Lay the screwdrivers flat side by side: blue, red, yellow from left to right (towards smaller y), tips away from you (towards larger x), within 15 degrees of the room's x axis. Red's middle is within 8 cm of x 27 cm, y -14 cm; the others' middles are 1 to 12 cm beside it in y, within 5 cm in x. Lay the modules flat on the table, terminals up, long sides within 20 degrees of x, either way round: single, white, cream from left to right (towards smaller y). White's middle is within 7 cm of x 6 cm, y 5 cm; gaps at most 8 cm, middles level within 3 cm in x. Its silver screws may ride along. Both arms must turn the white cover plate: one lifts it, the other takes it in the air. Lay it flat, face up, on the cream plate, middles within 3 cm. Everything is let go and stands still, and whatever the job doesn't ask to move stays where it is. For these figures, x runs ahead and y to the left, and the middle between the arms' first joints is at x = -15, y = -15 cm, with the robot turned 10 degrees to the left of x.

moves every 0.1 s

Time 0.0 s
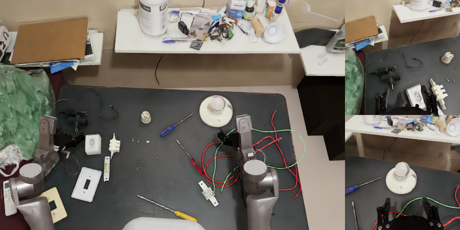C566 R551769357488558581599498516070e567761230 L410766356522555580597499474071e411760229

L503500501e500500501
L512499504501502499500e500500503
L526497508502504499500e500500505
L539496511502505499500e500501508
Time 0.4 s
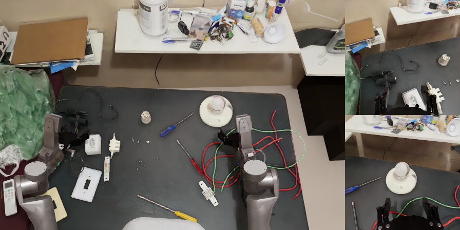C566 R551769357488558581599498516070e567761230 L414766357524554581596498472071e411760229

L553495511502507498500e501501511
L563493510503509497500e501501513
L572493508502511497500e501500515
L579494504502511497500e501500517
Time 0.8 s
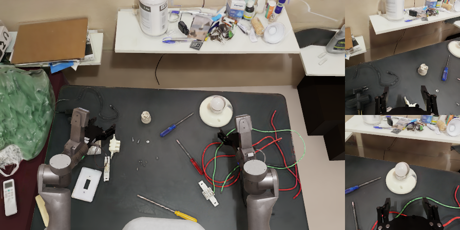C566 R551769357488558581599498516070e567761230 L442763362536550578592495461071e411760235

L584495497502512497500e501500517
L588498489500513498500e501499518
L589500481499513499500e501499519
L588502472499513500500e501498519
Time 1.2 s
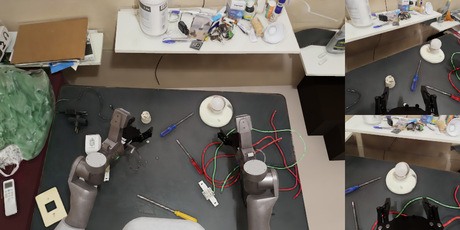C566 R551769357488558581599498516070e567761230 L477763358550549571584492446071e412760242

L584507463498514501500e500498518
L578511456497514502500e500497518
L570515451497513504500e500497518
L561518446497513505500e500496518
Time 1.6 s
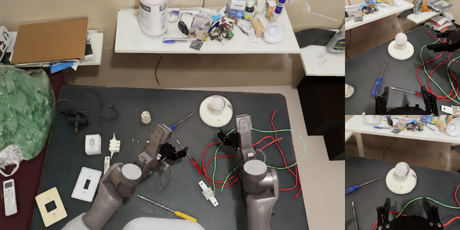C566 R551769357488558581599498516070e567761230 L507768341560554559574492433071e412759250

L552521443497513506500e500496516
L541524443497512508500e500496516
L532525444497511509500e501496515
L523525447497510509500e500496513
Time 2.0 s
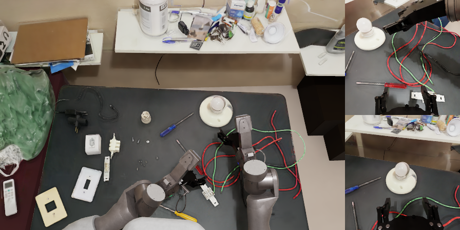C566 R551769357488558581599498516070e567761230 L523779319561564547564495423071e412757255

L516524452498509508500e500496512
L510521459499507507500e499496510
L505517467499506506500e499497508
L502512476499505505500e500498506
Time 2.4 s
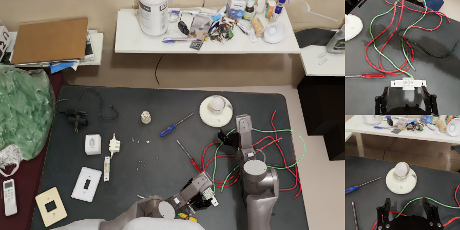C566 R551769357488558581599498516070e567761230 L527787304559571539557499418071e412756259

L500507487500503503500e500499504
L500503495e500499502
hold
hold
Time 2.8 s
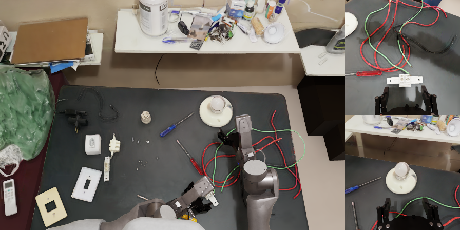C566 R551769357488558581599498516070e567761230 L527788302558572538555500416071e412756260

hold
hold
L506509503500500500474
L512518506500500500474
L511519506500500501484
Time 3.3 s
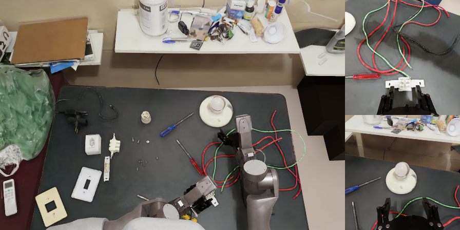C566 R551769357488558581599498516070e567761230 L529792303558571539555500416047e413755261

L509515506e507497513
L507510504e504496512
L505508504
L503504502
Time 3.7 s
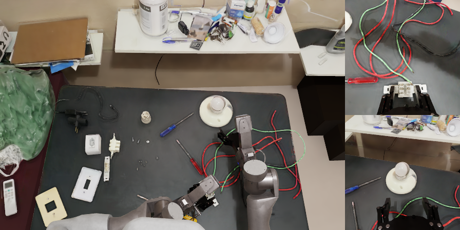C566 R551769357488558581599498516070e567761230 L532796305558572539555500416046e415755265

hold
L500500500500500500460
L500500500500500500460
L501500500500500500469
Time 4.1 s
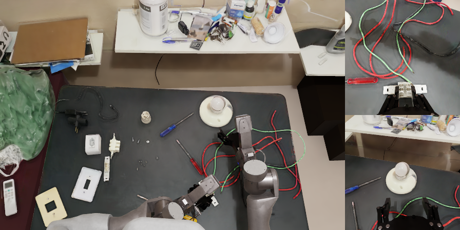C566 R551769357488558581599498516070e567761230 L532796305558572539555500416025e415754265

L500500500500500500476
L500500500500500500476
L500500500500500500476
L498499500
L495497501
L490497502
L486497503
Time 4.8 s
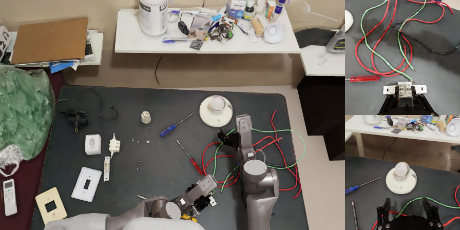C566 R551769357488558581599498516070e567761230 L529796305558572538555501416025e413754265

L484492504
L485487504e484491506
L489479503e488491508
L491473503
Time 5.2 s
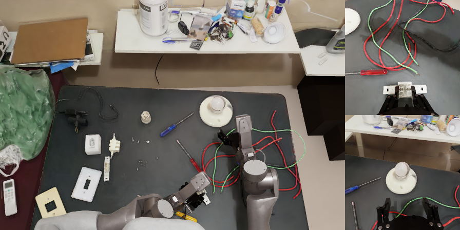C566 R551769357488558581599498516070e567761230 L524790306558572538555500416025e408751266

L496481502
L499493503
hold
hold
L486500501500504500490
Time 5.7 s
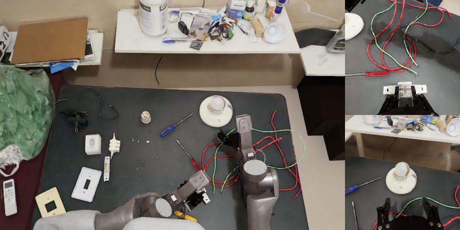C566 R551769357488558581599498516070e567761230 L523787306559572537554500416025e406749267

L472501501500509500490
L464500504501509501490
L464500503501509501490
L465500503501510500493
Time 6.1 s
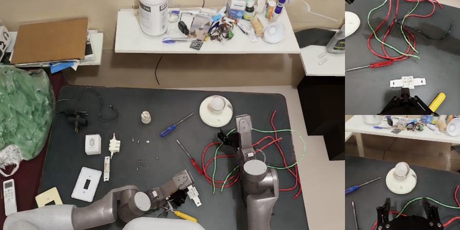C566 R551769357488558581599498516070e567761230 L510787305564571528541499409000e390738268

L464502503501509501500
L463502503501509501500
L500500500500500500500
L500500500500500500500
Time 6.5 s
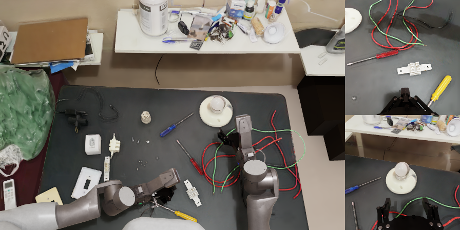C566 R551769357488558581599498516070e567761230 L503787306566571524534500406000e382729267

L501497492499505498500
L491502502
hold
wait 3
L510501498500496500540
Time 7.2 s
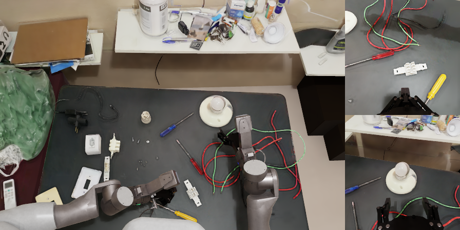C566 R551769357488558581599498516070e567761230 L502787306566571524534500406005e381729267

L517501497500494500540
L520500492499495499535
L511500495499497500514
L509500496499498500500
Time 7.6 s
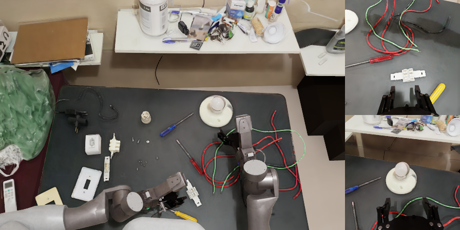C566 R551769357488558581599498516070e567761230 L507788304564572528539500408044e387735267

L509500498500497500500
L510501497500497500500
L509501497500497500500
L508501498499497500500
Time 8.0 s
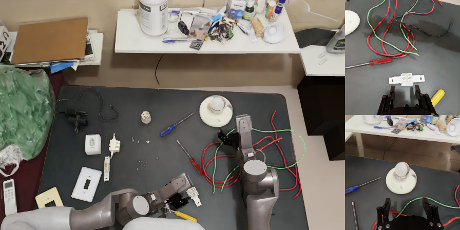C566 R551769357488558581599498516070e567761230 L511788303563572531543501410044e391739267

L507501497
L507501498500498500500
L505501499
L503501499
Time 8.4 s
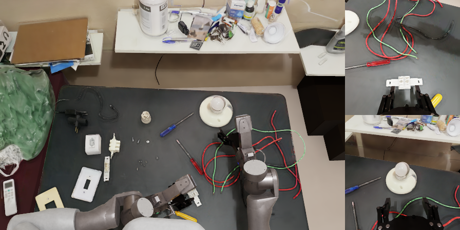C566 R551769357488558581599498516070e567761230 L513788303562572532545501411044e393741267

hold
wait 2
L506510504
L512519507500499500500
L512519505
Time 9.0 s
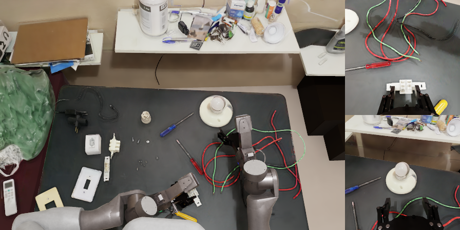C566 R551769357488558581599498516070e567761230 L516792305562572533546501411044e396743268

L510515503
L508511502
L506508502
L503504501
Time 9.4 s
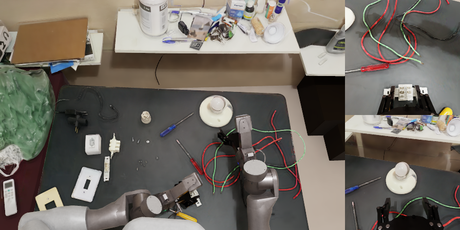C566 R551769357488558581599498516070e567761230 L519796306562572532546500411044e399745269

hold
L500500500500500500460
L500500500500500500460
L500500500500500500471
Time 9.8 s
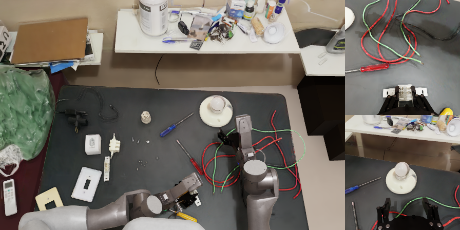C566 R551769357488558581599498516070e567761230 L519796306562572532546500411025e399745269

L500500500500500500476
L500500500500500500476
L500500500500500500476
L500485500
L500470500
L502475502
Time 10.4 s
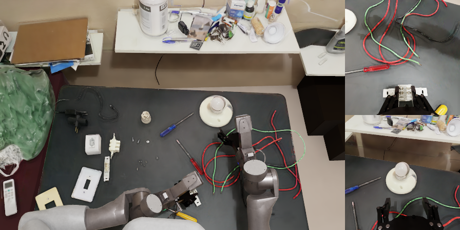C566 R551769357488558581599498516070e567761230 L519790306561572532546500411025e399744269

L502489502
hold
hold
L487499500500504500490
L473499500500508500490
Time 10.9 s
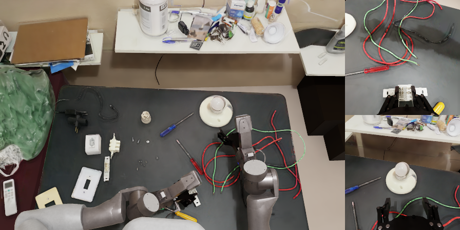C566 R551769357488558581599498516070e567761230 L516789305564572529542499409025e396741270

L464500504501508501490
L464500504501509501490
L464500503501509500490
L463500503501508501490
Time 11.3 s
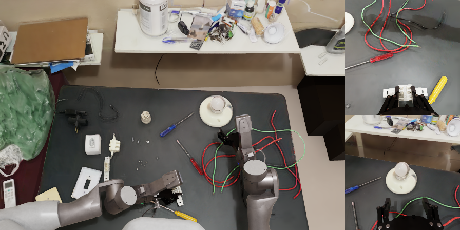C566 R551769357488558581599498516070e567761230 L502789305567571520529500404025e382728268

L463500502500509501490
L465499503500509500490
L463501505501508501490
L463502504501508501490
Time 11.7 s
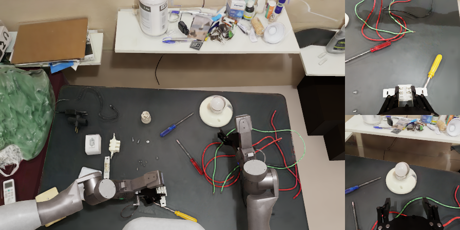C566 R551769357488558581599498516070e567761230 L489788305570571511515500401025e373717263

L464501503500508501490
L464501503500508501490
L464501504501508501490
L463502504501508501490
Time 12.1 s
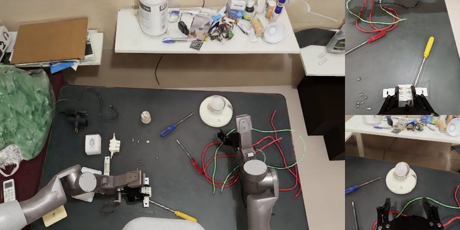C566 R551769357488558581599498516070e567761230 L475788304570571501502500400025e368709257

L464502503500509501490
L464503503500508501490
L465506504500508501490
L466510503500508501490
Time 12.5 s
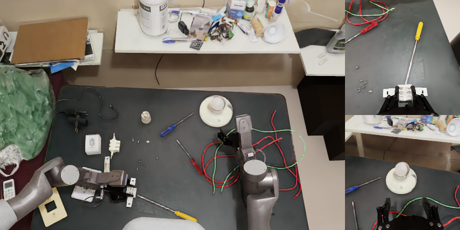C566 R551769357488558581599498516070e567761230 L461790304569572491488500401025e366706254

L477513503500504500490
L486516502500501500490
L494514499
L498512499
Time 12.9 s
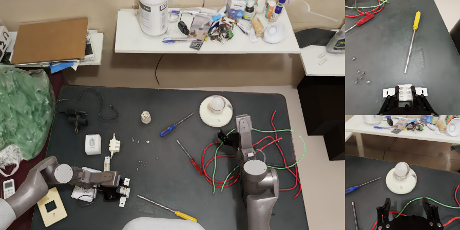C566 R551769357488558581599498516070e567761230 L456794305569572490485500401025e366706254

L500506499
L500503499
L500501500500500500516
L500501500500500500517
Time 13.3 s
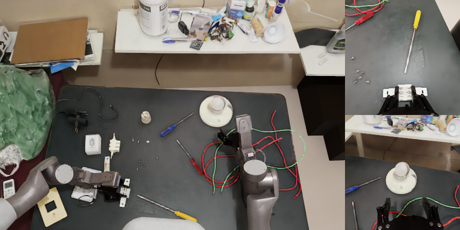C566 R551769357488558581599498516070e567761230 L456796305569572490485500401026e367707255

L500501499500500500514
hold
hold
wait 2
L500483500
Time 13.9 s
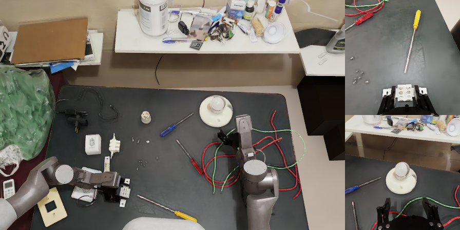C566 R551769357488558581599498516070e567761230 L456796305569572490485500401040e367707255

L500467500
L501474503
L501490503
hold
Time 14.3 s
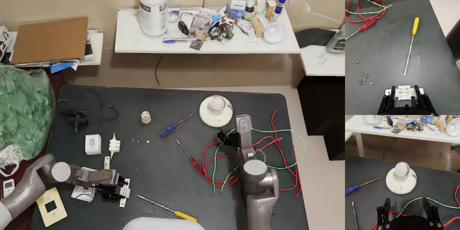C566 R551769357488558581599498516070e567761230 L456788305569572490485500401040e365704252

hold
R497499501e501500501
R488495503501497501500e505499505
R475491506502493501500e511498509
R466488508503491501500e517496514
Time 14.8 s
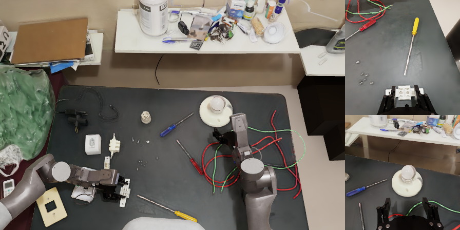C566 R544766358483556581598499521070e570760233 L456788305569572490485500401040e365704252

R458487506502489501500e521495518
R453490502501488501500e525492522
R451494498500487500500e528489523
R453502492498486498500e529486524
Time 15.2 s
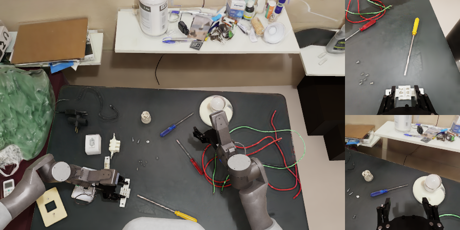C566 R524764357468556576592502538070e580757241 L456788305569572490485500401040e365704252

R459509486495487497500e530483525
R467518480493489496500e531480524
R477525477491490494500e530478522
R488532473489492493500e529476519
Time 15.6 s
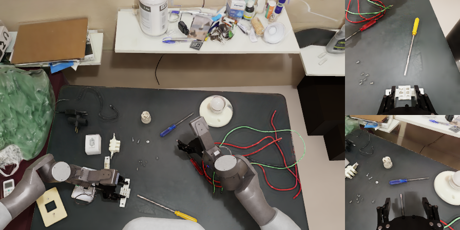C566 R511772348460566563586503552070e591749250 L456788305569572490485500401040e365704252

R500534473489495491500e527475516
R510535472488497490500e524476513
R516533473488498491500e522477511
R520530477490499491500e519478508
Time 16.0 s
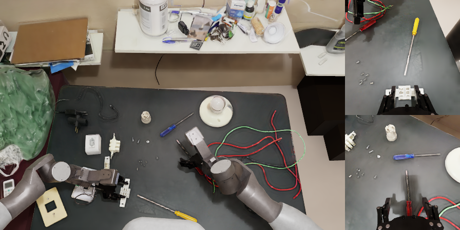C566 R515786336466581549584502555070e600740256 L456788305569572490485500401040e365704252

R521525480492500492500e515482505
R518518485494501494500e511487503
R512510491496501496500e506492502
R505504497e502497502
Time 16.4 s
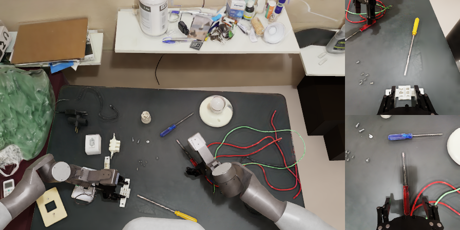C566 R521792330473586542584500554070e604735257 L456788305569572490485500401040e365704252

hold
hold
hold
hold
R499502503500500500460
